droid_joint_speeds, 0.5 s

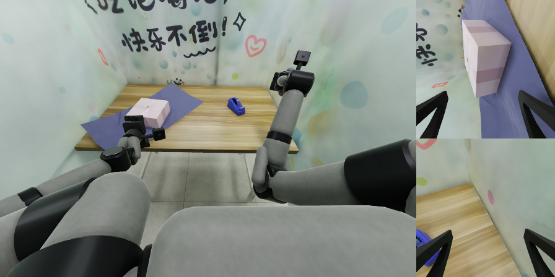R joints -11 -22 12 -122 -27 67 -1, 651 -289 222, 83 -37 -42, -41 -91 -1, 89. L joints 22 82 5 -139 -18 35 -1, 531 330 89, 94 8 -35, -34 -4 -94, 88. Torso joints 520. Base. Camera 63 63 513, 69 -2 -73, -1 -100 2

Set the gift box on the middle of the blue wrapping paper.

done
